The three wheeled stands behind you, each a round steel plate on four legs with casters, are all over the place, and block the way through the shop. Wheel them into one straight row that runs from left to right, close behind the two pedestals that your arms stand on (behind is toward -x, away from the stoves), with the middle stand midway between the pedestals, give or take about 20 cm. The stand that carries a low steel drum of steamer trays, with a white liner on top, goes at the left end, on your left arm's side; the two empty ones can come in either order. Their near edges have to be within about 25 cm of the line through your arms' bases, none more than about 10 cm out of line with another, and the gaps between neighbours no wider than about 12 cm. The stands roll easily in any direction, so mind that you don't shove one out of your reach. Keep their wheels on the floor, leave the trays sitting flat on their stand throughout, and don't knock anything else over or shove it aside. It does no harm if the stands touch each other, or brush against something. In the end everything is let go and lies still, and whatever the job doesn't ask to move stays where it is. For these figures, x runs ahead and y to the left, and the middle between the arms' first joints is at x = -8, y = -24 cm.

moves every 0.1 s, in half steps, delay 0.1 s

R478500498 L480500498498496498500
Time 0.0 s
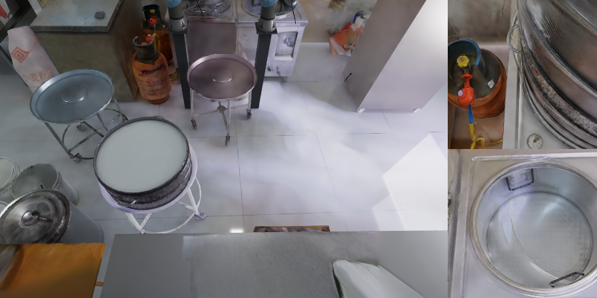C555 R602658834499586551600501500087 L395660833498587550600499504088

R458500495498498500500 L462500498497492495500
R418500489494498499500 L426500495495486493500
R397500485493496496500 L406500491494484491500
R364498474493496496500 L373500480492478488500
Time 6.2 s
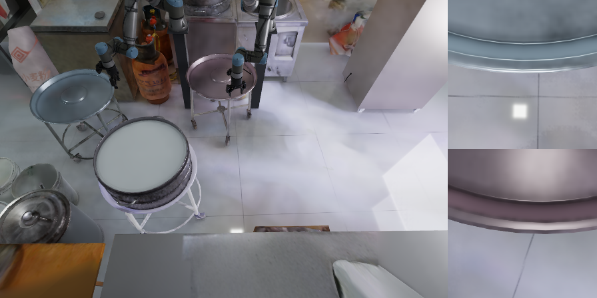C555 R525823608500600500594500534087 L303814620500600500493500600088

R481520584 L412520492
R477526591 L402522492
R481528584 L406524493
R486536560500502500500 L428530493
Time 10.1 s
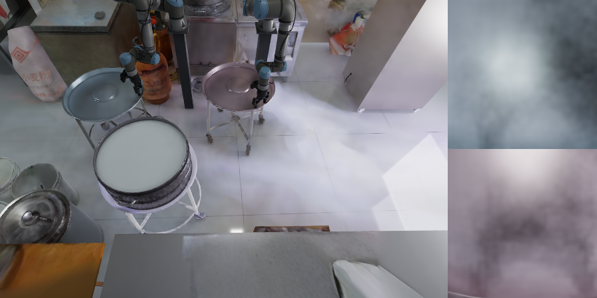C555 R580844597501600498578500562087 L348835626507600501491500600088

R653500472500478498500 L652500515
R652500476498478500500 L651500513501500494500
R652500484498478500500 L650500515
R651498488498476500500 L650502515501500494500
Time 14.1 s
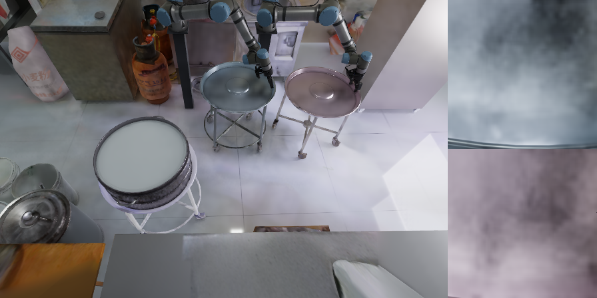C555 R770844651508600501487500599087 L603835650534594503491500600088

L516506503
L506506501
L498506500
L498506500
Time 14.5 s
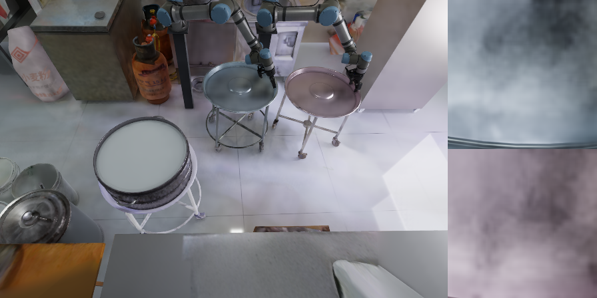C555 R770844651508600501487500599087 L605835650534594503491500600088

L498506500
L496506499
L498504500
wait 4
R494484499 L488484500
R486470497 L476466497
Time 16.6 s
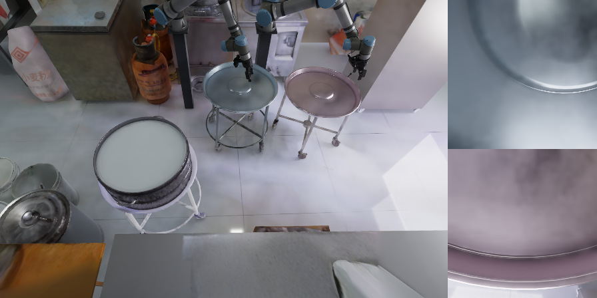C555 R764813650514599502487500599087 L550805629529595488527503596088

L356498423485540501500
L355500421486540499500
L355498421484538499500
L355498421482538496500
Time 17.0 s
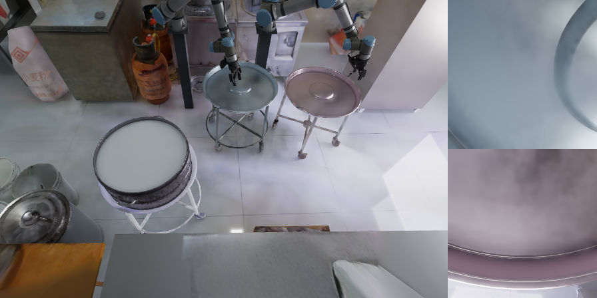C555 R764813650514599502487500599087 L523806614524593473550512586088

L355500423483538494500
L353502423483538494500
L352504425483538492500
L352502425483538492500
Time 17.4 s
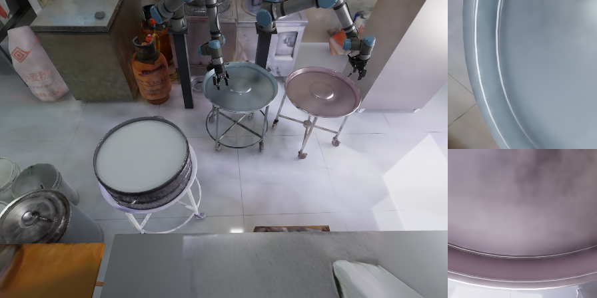C555 R764813650514599502487500599087 L497806600519589457569519570088

L352504425482536490500
L352504425482536490500
L352504425480534488500
L352502427480534486500
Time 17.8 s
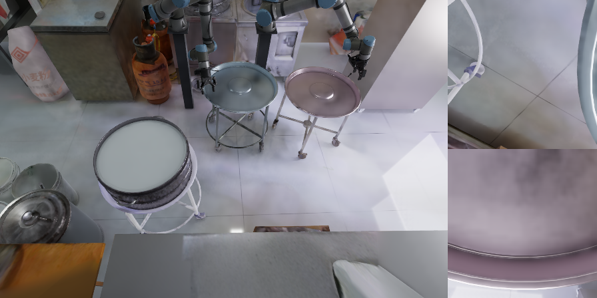C555 R764813650514599502487500599087 L470807586513582444584521549088

L354504425479532483500
L355506423479534483500
L359522422477534481500
L360534424476532479500
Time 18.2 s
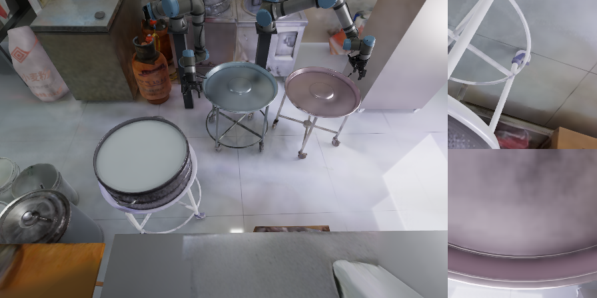C555 R764813650514599502487500599087 L444808572508572431595516528088

L374556429476530479500
L385564433476528479500
L411570445479524481500
L426566454483520482500
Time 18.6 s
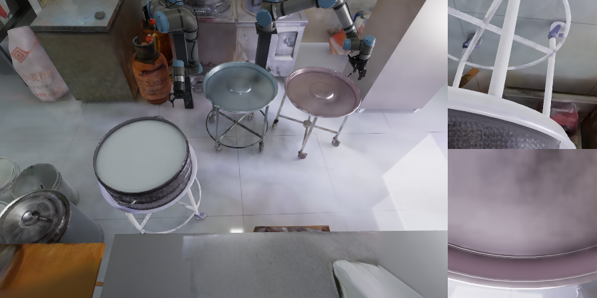C555 R764813650514599502487500599087 L423819560503560420599506508088

L453552470488514487500
L464540476492510490500
L484518490495504495500
L491506496
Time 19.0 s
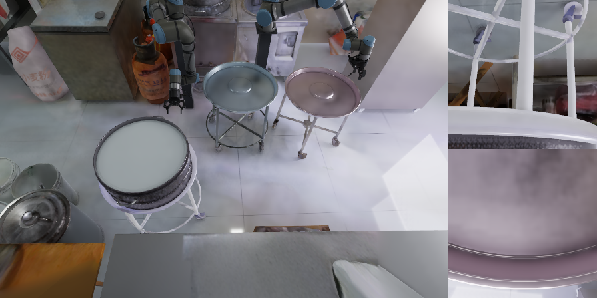C555 R764813650514599502487500599087 L415827555501555416600500501088

L500498502
hold
hold
L500518492
L500536482500502500500
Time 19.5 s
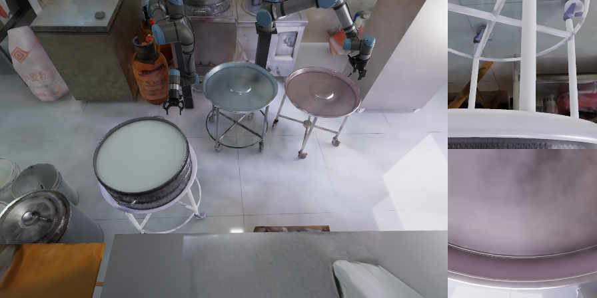C555 R764813650514599502487500599087 L416827555501554416600500501088

L499572465500504502500
L499592457
L499614447498506500500
L498622442498506500500
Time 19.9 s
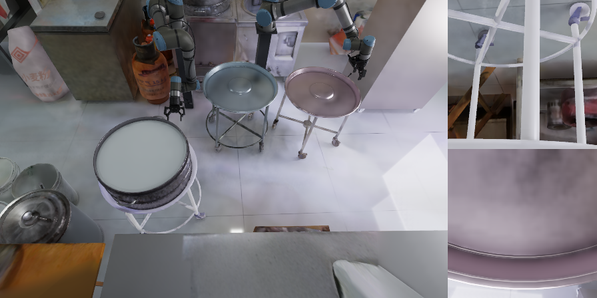C555 R764813650514599502487500599087 L415843548499554416600500499088

L496618438498508500500
L494608438500508500500
L494580440500510500500
L494562442500510500500
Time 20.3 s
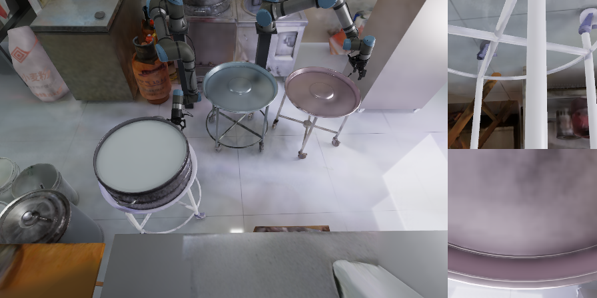C555 R764813650514599502487500599087 L415862536495554416600500494088

L494542442500510500500
L494536442500512500500
L490528439500512500500
L491524437500514500500
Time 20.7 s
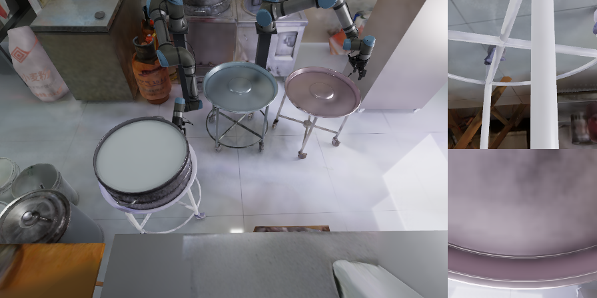C555 R764813650514599502487500599087 L413869525489553416599500486088

L495516446500510500500
L493512456498510500500
L497506477
L498504489
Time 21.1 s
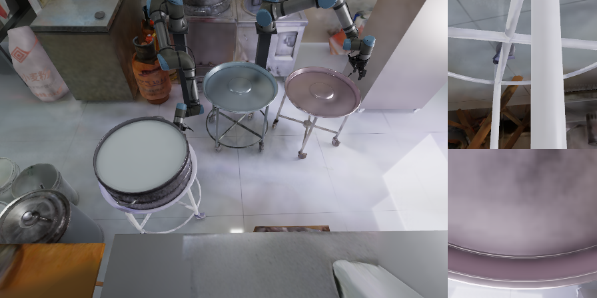C555 R764813650514599502487500599087 L412872517484553417598499481088

hold
hold
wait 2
L490498490
L479498481
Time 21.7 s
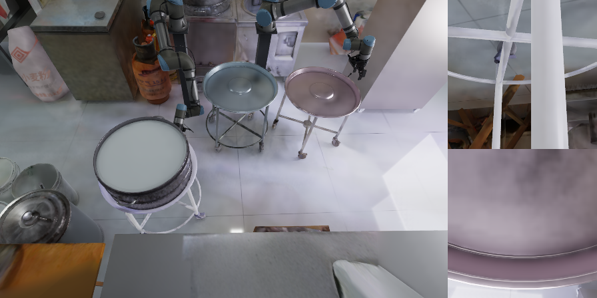C555 R764813650514599502487500599087 L412872517484553417598500481088

L471500480
L472502488
L472502496
L471500502
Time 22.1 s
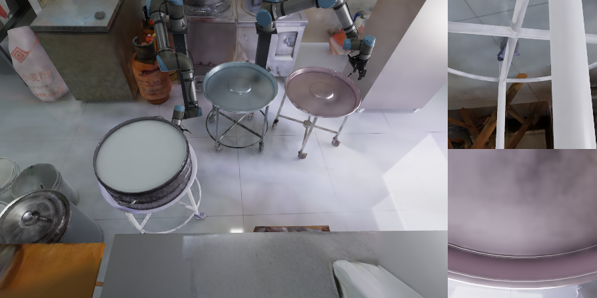C555 R764813650514599502487500599087 L407872514484553417598500481088

L463500509502502500500
L455500511502504500500
L438494514500508502500
L425494517498510502500
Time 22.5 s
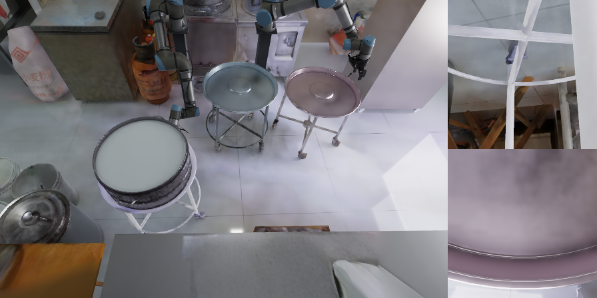C555 R764813650514599502487500599087 L399873516482554418598500479088

L407494526498512500500
L398494530500512500500
L388494536500512500500
L388494536500512500500
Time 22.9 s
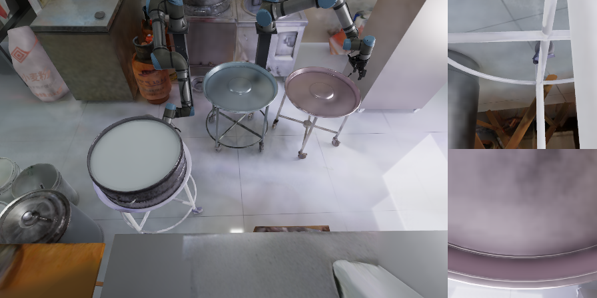C555 R764813650514599502487500599087 L382873522476553419596500472088

L392494537498512500500
L396494538498512500500
L409494536500512500500
L417496536500510500500
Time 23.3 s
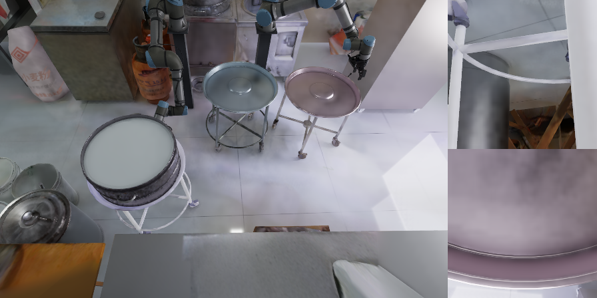C555 R764813650514599502487500599087 L363873529470553421593500464088

L435496529500508500500
L444496525498506502500
L459496518500506500500
L467494514
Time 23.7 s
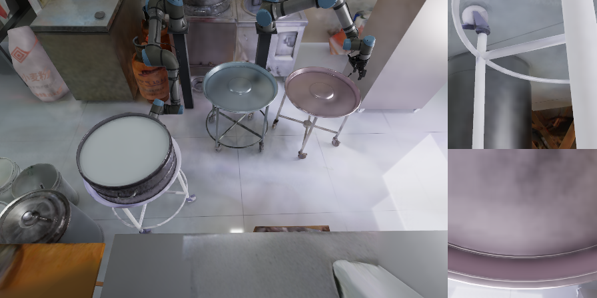C555 R764813650514599502487500599087 L353872534466553422592500460088

L480498510
L489496502
L498496498
L500496498
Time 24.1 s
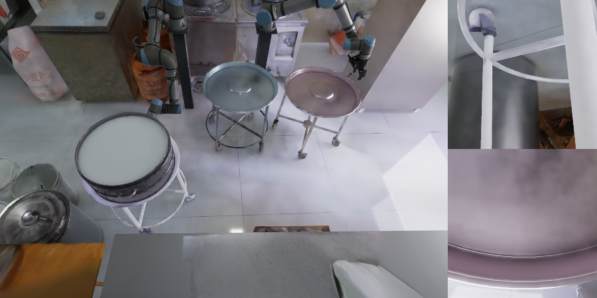C555 R764813650514599502487500599087 L350873536466553423591500459088

L500496498
L500496498
L500496498
L500496498
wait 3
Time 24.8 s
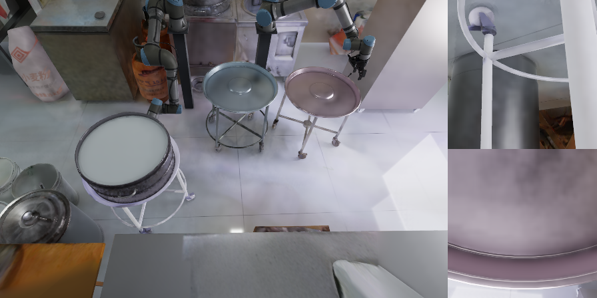C555 R764813650514599502487500599087 L350872535466553423591500459088

hold
L502500500500508500500
L504502501498516502500
L511506496498528502500
L518510493498534502500
L511520498498538502500
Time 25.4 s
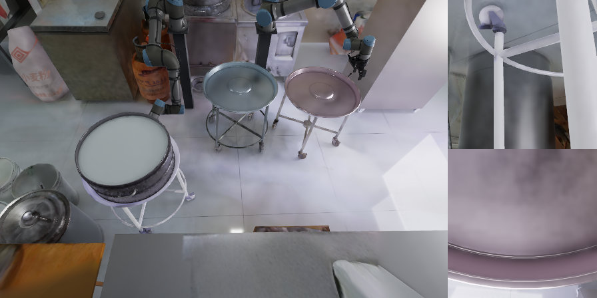C555 R764813650514599502487500599087 L352872534454552428584500446088

L500522502498540502500
L491524506498540502500
L493522507500540502500
L492520509497540504500
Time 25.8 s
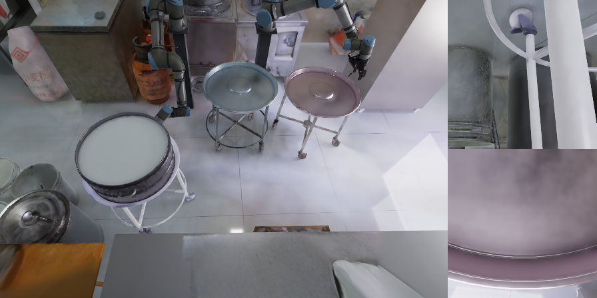C555 R764813650514599502487500599087 L351875535437550441568500427088

L492518509497540504500
L494512511497540504500
L495508513500538502500
L499504514500534502500
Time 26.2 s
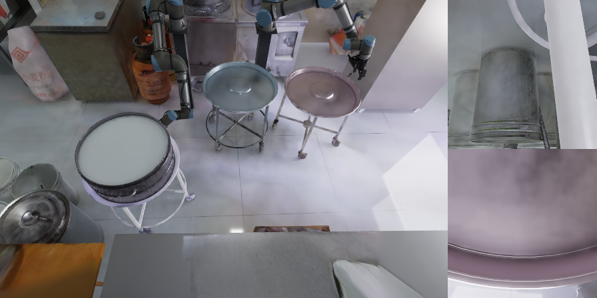C555 R764813650514599502487500599087 L350877536423548458548500412088

L500500510500530502500
L500500510500520502500
L498500512500512502500
L496500520
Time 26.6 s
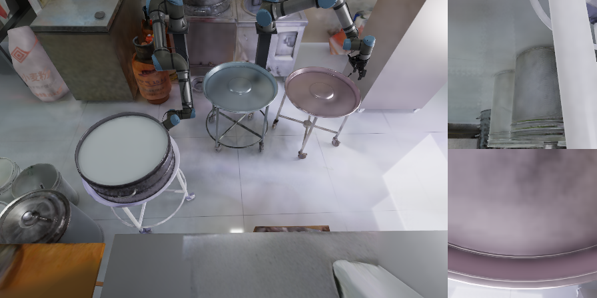C555 R764813650514599502487500599087 L349877538417547470534500406088

L495500524
L495500536
L493500545500502500500
L491500565500504500500
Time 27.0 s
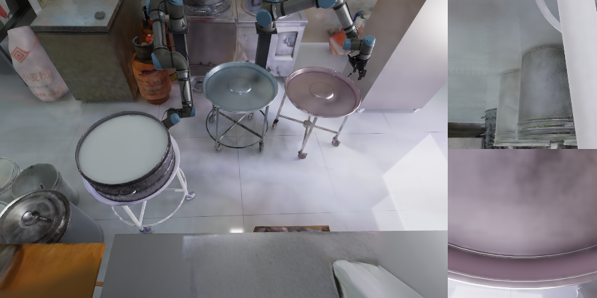C555 R764813650514599502487500599087 L349877544417547470534500406088

L491500576500506500500
L493502594500506500500
L493502605500506500500
L494502619500506500500
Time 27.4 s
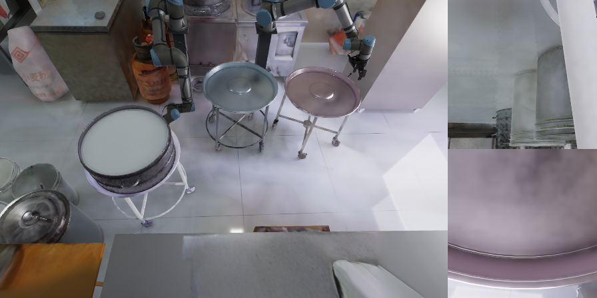C555 R764813650514599502487500599087 L347877560416547473530500405088

L495500625500508500500
L498500628500508500500
L500500629500508500500
L502500627500506500500
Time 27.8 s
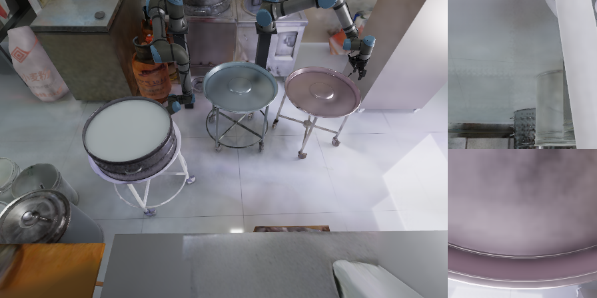C555 R764813650514599502487500599087 L346877583415547477526500403088

L506502628500506500500
L509502626500506500500
L511502627500508500500
L513500627500508500500
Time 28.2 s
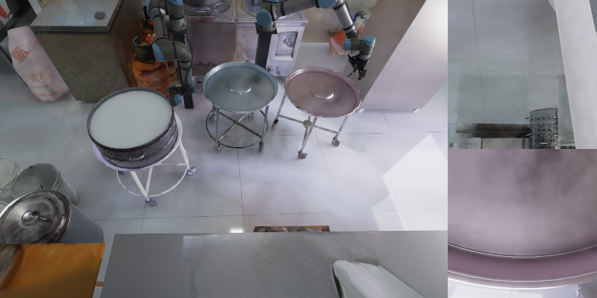C555 R764813650514599502487500599087 L348877606414547481522500402088

L515500628500508500500
L519500626500506500500
L519502626500506500500
L521502619502506500500
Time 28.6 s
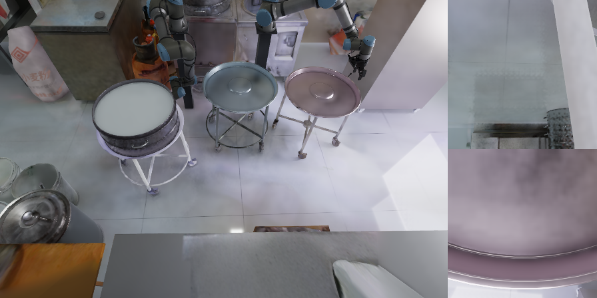C555 R764813650514599502487500599087 L351877628413547484517499402088

L519504614502506500500
L518504602502506500500
L518504591
L513502574500504500500
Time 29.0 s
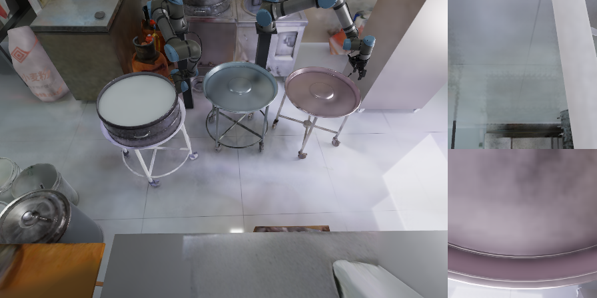C555 R764813650514599502487500599087 L355877646412547488514500401088

L511502564
L508502549502504500500
L508502540
L501502525
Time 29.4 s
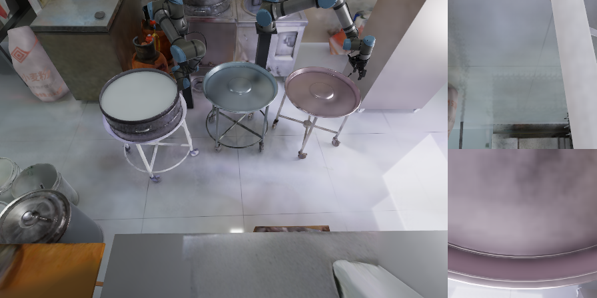C555 R764813650514599502487500599087 L357877656412547489512500401088

L500500512
L497502505
L497502505
L497502505
L497502505
L497500505
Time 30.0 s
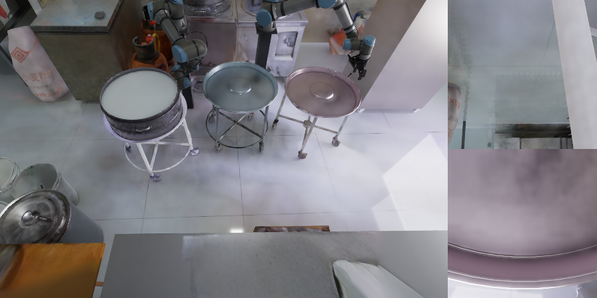C555 R764813650514599502487500599087 L357877657412547489512500401088

L499500504
hold
hold
hold
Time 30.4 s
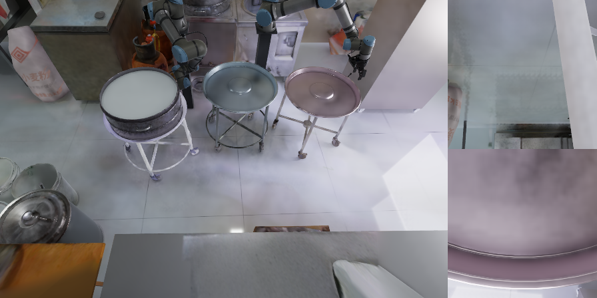C555 R764813650514599502487500599087 L357877657412547490512500401088

hold
L517502497500504498500
L536506495500510498500
L557510502498516498500
L566512505496520497500
L567510530497522495500
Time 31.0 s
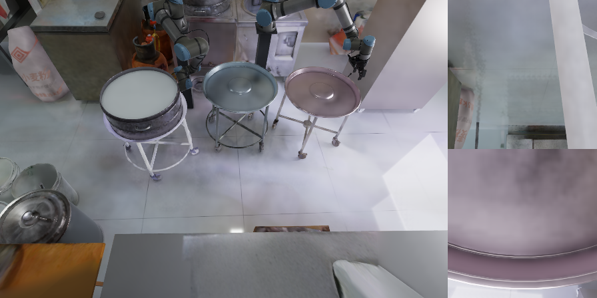C555 R764813650514599502487500599087 L364879659412547497503501400088

L564508546497524493500
L555500569497524493500
L549492581496526491500
L544470593496528489500
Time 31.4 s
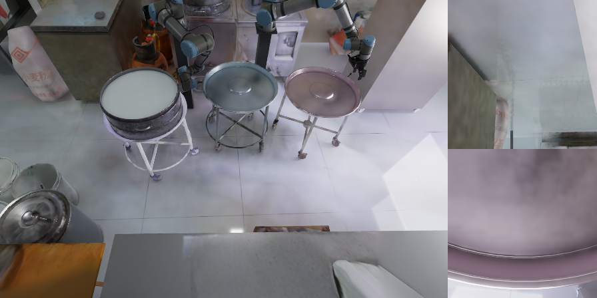C555 R764813650514599502487500599087 L374879671415551511488500401088

L545454597495528487500
L551416580495530487500
L555388562495530487500
L558362526495530485500
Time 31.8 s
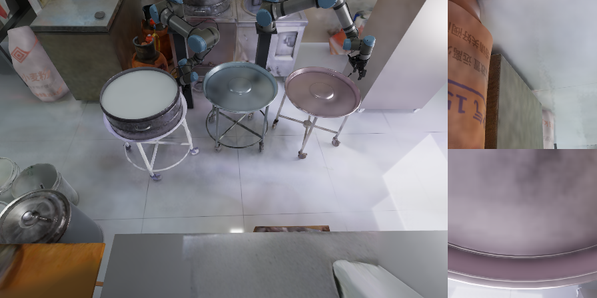C555 R764813650514599502487500599087 L382866687422558525469499405088

L557354510495526485500
L554350487495520485500
L549348479497516485500
L545350468498512481500
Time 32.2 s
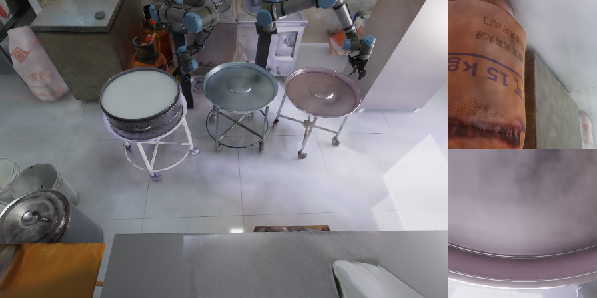C555 R764813650514599502487500599087 L392839687432565534456501410088

L542350464497508477500
L538350457497500473500
L532348454496496471500
L525352446497488465500
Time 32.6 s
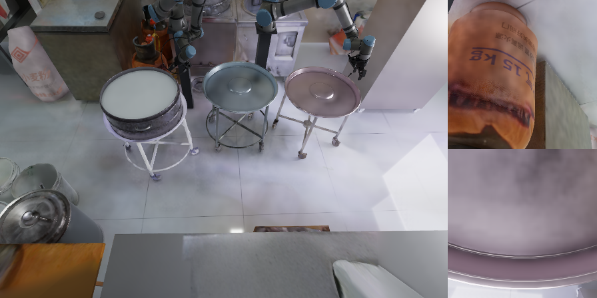C555 R764813650514599502487500599087 L398811681444575535455507411088

L520352441496482460500
L508360422495468456500
L500366410493460456500
L484382390492450458500
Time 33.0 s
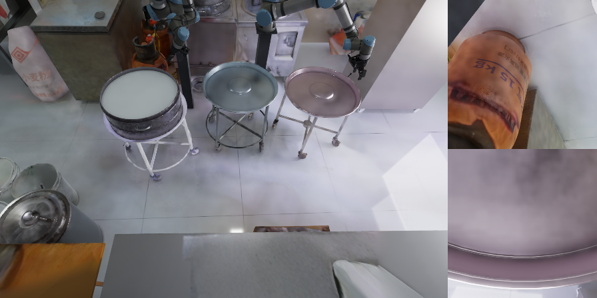C555 R764813650514599502487500599087 L400785668460588525473515405088

L478396377490444459500
L466418360491442465500
L459432353490440469500
L454448348490442478500
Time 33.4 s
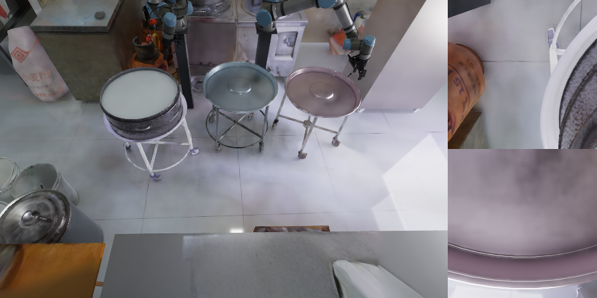C555 R764813650514599502487500599087 L395769645476597509512512401088

L449458349491442482500
L450470347493446486500
L448478344492448488500
L446484344491450492500
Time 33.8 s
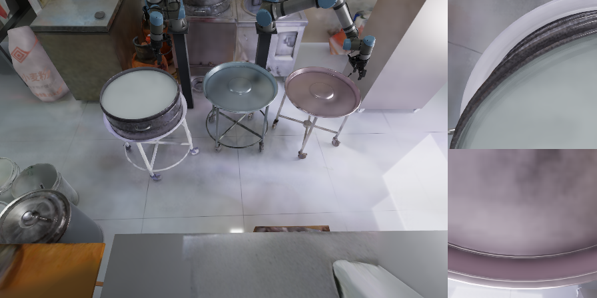C555 R764813650514599502487500599087 L386763618485599498547505412088

L446488344493452494500
L444492344493452496500
L446496344492454498500
L444500346492456500500
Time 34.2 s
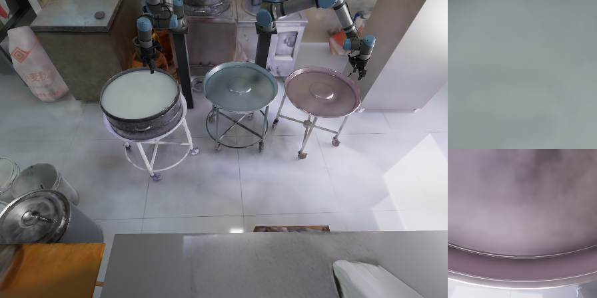C555 R764813650514599502487500599087 L377762590490599489571499430088

L446502344494458501500
L446506346494458501500
L446510346493458503500
L448514346493462503500
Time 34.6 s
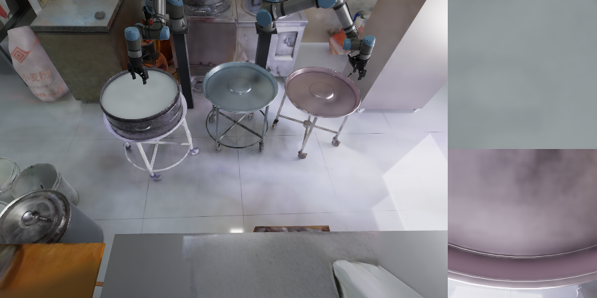C555 R764813650514599502487500599087 L367764562493598483587498452088

L448516344493464503500
L450522347495466503500
L449526349495468505500
L455532354495474505500
